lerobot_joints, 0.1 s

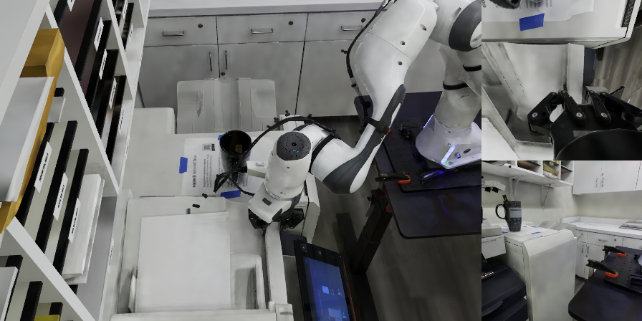R joints 16 32 13 -103 -14 137 -51, 598 303 29, 7 -1 -100, -99 7 -7, 39. Camera 746 868 1055, -7 -62 -78, -99 11 0
{"j1.pos": 15.5, "j2.pos": 31.5, "j3.pos": 13.0, "j4.pos": -102.9, "j5.pos": -13.5, "j6.pos": 136.7, "j7.pos": -51.2, "grip.pos": 44}

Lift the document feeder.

{"j1.pos": 14.9, "j2.pos": 29.6, "j3.pos": 13.8, "j4.pos": -100.6, "j5.pos": -12.2, "j6.pos": 132.0, "j7.pos": -52.2, "grip.pos": 0}
